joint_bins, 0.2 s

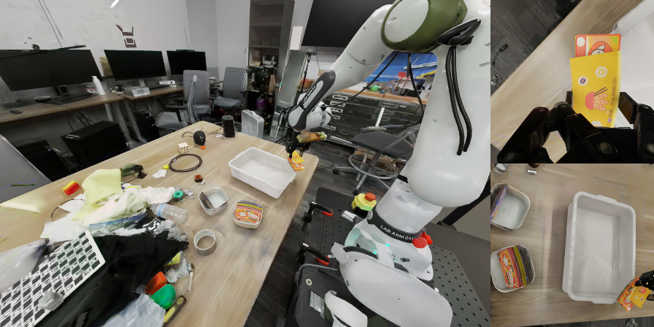R joints -18 16 -21 -136 6 152 4, 384 -326 151, -2 -2 -100, 74 67 -3, 58. Camera 276 507 657, 37 -72 -59, -87 -48 3

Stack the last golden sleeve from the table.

126 133 130 129 134 132 124 139
